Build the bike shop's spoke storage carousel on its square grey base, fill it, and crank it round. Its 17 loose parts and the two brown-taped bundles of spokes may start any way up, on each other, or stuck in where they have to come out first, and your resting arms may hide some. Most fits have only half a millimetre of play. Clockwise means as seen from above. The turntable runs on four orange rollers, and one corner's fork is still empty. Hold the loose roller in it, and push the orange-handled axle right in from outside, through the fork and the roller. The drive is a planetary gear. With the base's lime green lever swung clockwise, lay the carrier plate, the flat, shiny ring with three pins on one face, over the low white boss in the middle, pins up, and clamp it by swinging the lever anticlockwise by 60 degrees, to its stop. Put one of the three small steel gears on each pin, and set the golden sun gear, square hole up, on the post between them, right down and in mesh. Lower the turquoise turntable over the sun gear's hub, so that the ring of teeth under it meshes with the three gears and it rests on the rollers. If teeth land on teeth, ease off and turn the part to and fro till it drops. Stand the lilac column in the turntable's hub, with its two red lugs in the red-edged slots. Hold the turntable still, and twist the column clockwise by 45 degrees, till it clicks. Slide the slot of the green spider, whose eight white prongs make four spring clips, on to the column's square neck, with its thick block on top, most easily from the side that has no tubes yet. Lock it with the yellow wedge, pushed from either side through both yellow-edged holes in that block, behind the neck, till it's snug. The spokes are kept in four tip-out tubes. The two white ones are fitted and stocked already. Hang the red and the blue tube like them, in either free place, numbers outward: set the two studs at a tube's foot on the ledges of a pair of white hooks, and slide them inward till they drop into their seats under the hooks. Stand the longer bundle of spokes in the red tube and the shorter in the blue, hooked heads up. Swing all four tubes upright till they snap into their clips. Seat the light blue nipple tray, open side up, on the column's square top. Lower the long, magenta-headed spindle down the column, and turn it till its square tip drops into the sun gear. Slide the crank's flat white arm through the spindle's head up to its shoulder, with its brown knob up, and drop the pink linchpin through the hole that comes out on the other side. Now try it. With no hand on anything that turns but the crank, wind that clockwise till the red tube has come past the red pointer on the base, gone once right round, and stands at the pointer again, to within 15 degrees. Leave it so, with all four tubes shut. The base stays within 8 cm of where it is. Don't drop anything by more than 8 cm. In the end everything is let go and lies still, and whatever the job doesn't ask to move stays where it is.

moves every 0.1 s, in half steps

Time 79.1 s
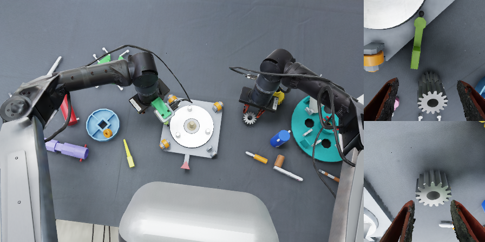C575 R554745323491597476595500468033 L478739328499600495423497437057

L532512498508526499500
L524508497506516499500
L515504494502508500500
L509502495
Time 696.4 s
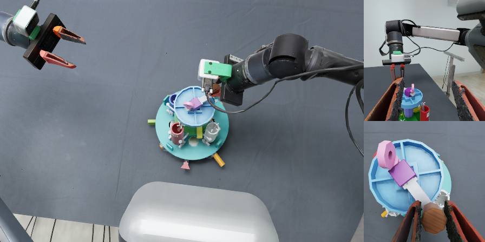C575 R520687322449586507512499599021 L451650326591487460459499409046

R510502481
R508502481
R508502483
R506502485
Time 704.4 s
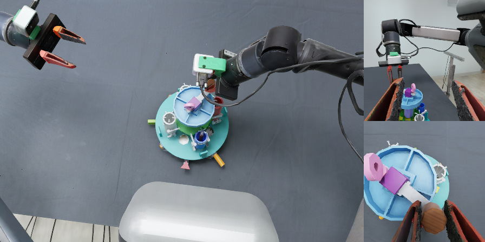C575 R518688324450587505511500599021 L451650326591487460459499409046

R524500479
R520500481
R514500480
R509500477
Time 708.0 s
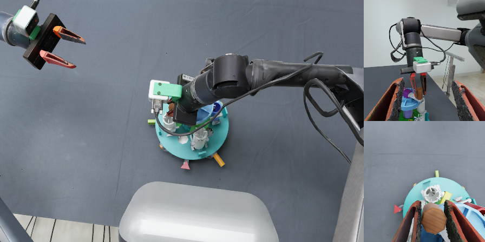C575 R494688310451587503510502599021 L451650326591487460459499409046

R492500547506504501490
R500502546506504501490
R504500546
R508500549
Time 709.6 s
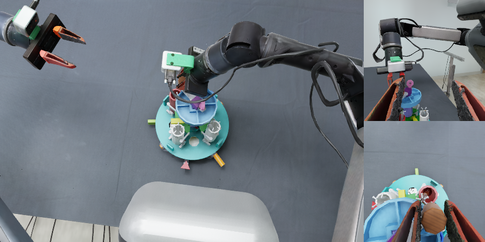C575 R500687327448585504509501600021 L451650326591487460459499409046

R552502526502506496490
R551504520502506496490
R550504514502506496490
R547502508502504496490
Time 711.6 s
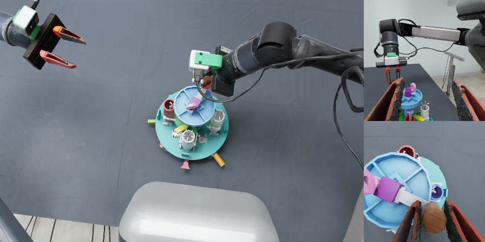C575 R515688327450586506512500599021 L451650326591487460459499409046

R508500501
R504500503
R502500504
R502500504
R504500503
R504500503
R502500504
R502500504
R502500504
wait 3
R509500495
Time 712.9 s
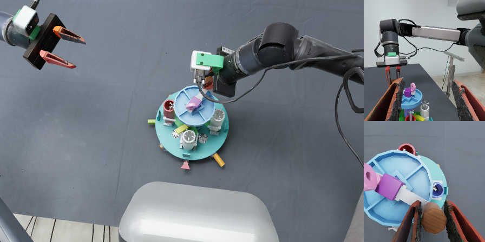C575 R516688327450586506511500599021 L451650326591487460459499409046

R518500486
R518500486
R516502482
R513500478
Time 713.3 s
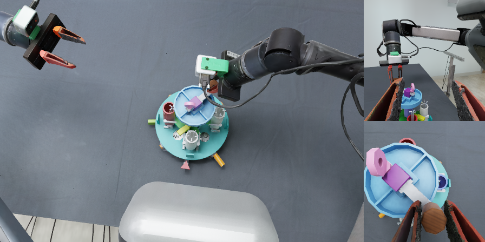C575 R519688324450586506511499599021 L451650326591487460459499409046

R517500472
R515500472
R509500471
R504500469
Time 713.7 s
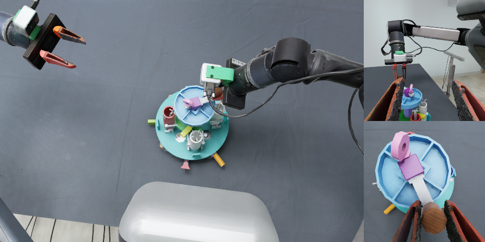C575 R521688319450587507512499599021 L451650326591487460459499409046

R502500466
R500500466
R499500474
R493500475
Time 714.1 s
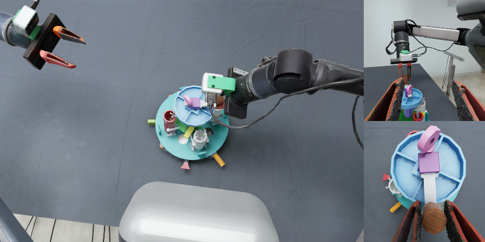C575 R522688314451587507511499599021 L451650326591487460459499409046

R489500473
R486500465
R483500462
R486500471
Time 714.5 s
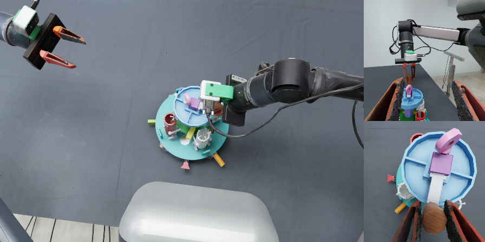C575 R520688310451587508512498599021 L451650326591487460459499409046

R481500474
R475500473
R468500468
R466500466
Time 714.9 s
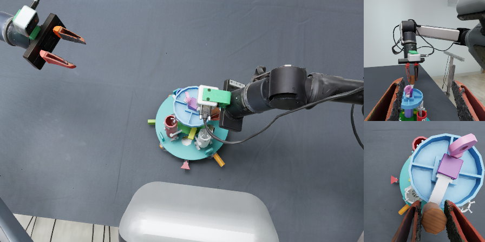C575 R519688308451587508514498599021 L451650326591487460459499409046

R468500472
R463500474496496502490
R457500477
R451500478
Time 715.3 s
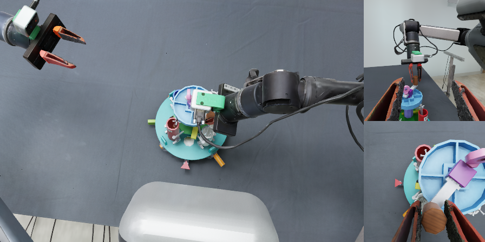C575 R516688305452587508515499599021 L451650326591487460459499409046

R449502476498494502490
R457502481498494504490
R458502487498496504490
R455502493
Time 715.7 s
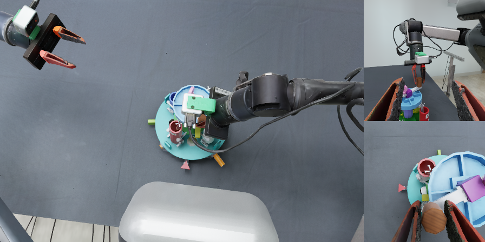C575 R512688303452587507513499599021 L451650326591487460459499409046

R449502496
R447502498
R460502499
R462502505
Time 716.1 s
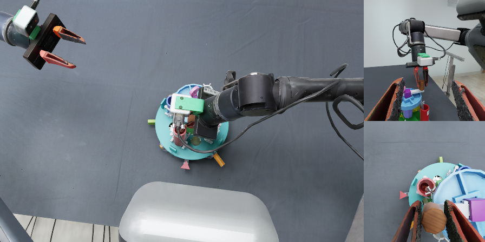C575 R506688303451587506512500599021 L451650326591487460459499409046

R463502509
R461502513
R463502513
R467502514
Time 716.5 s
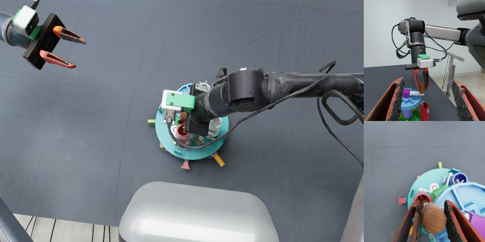C575 R501688304451587506513500599021 L451650326591487460459499409046

R475502509
R479502511
R482502514
R480502517
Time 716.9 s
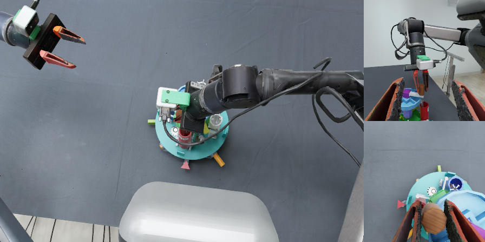C575 R498688306451587505512501599021 L451650326591487460459499409046

R482502516
R484502516
R486502516
R486502516
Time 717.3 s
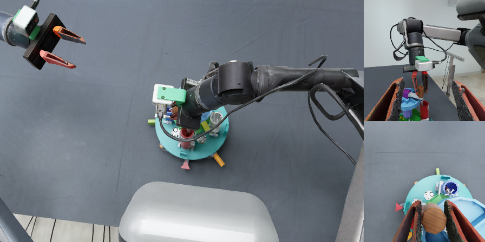C575 R496688308451587505511501599021 L451650326591487460459499409046

R488502514
R490500513
R490500513
R492500513
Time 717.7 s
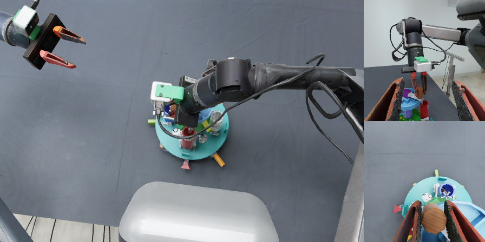C575 R495688309451587505511501599021 L451650326591487460459499409046

R492500515
R492502515
R492500517
R494500517
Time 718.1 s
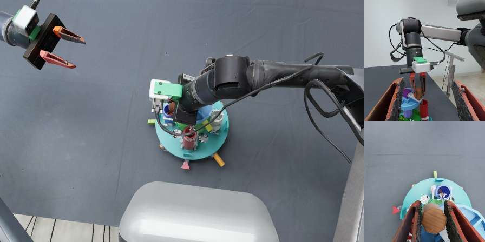C575 R494688310450587505511501599021 L451650326591487460459499409046

R494500517
R494500517
R494500517
R496500515
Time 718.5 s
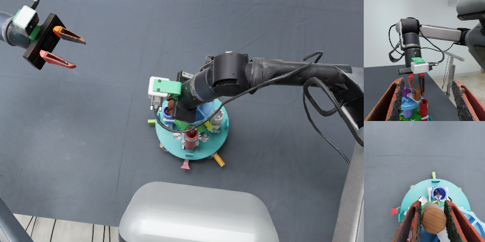C575 R494688312450587504511501599021 L451650326591487460459499409046

R497500510
R497500510
R497500508
R499500508
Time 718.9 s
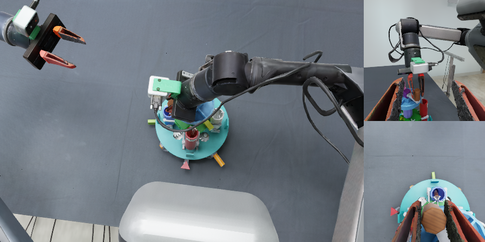C575 R494688312450587505511501599021 L451650326591487460459499409046

R499500506
R499500506
R499500506
hold
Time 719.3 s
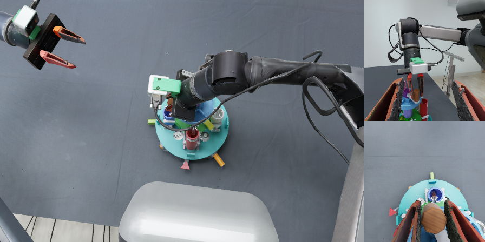C575 R494688313450586505512501599021 L451650326591487460459499409046

hold
hold
hold
hold
R500500500500500500524
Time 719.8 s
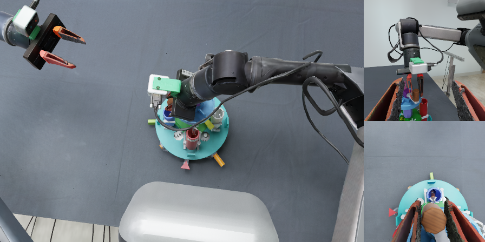C575 R494688313450586506512500599024 L451650326591487460459499409046

R500500500500500500524
R500500496500498500516
R499498492
R499498494
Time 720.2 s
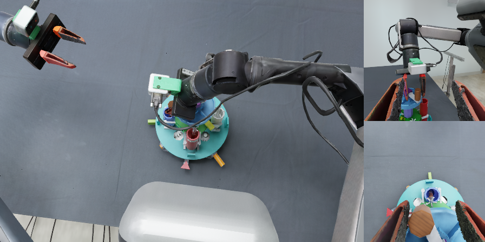C575 R494688314450586506512500599043 L451650326591487460459499409046

R497498494
R498498496
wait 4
R500454500
R500410498
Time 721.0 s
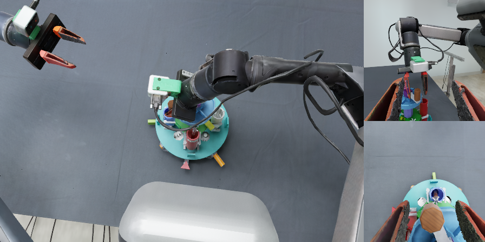C575 R494684312450587503511502599043 L451650326591487460459499409046

R499422508
R499462510
R498496504
hold
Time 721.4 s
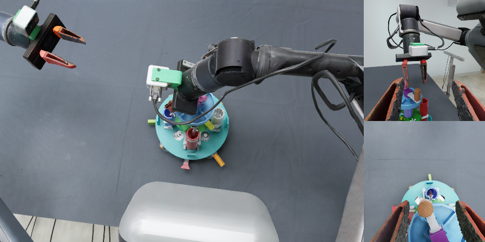C575 R494676313450586506512499599043 L451650326591487460459499409046

hold
R519496506500502498500
R571480518499504494500
R641456531501506492500
R706430537503510492500
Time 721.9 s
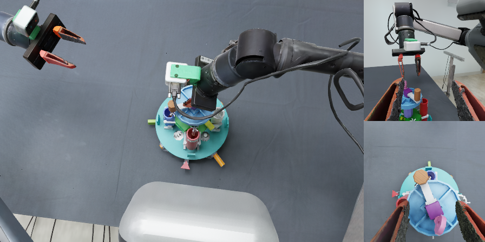C575 R509673315454589504509500600043 L451650326591487460459499409046

R745414523503514496500
R753408491502512502500
R739410463501508506500
R705422447501506510500
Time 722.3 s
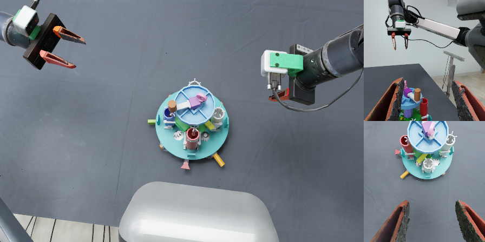C575 R552658311455589504510501599043 L451650326591487460459499409046

R656440445503506512500
R600462458503504510500
R548482480503504506500
R513494494
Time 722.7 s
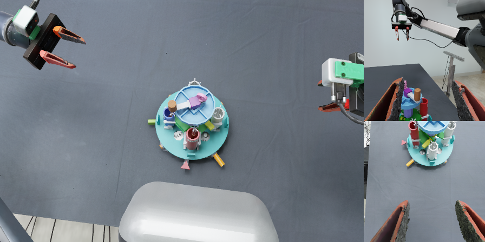C575 R569652305450586506512500599043 L451650326591487460459499409046

hold
hold
hold
hold
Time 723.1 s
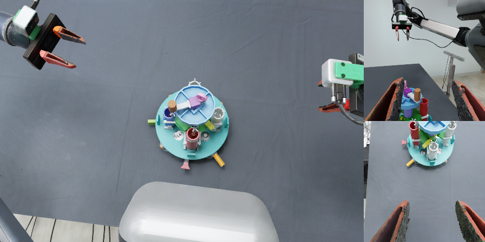C575 R569652304450587506512500599043 L451650326591487460459499409046

hold
hold
hold
hold
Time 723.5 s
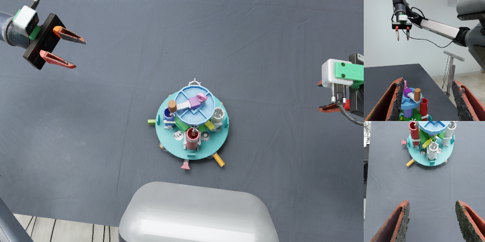C575 R569651304450587506512500599043 L451650326591487460459499409046

hold
hold
hold
hold
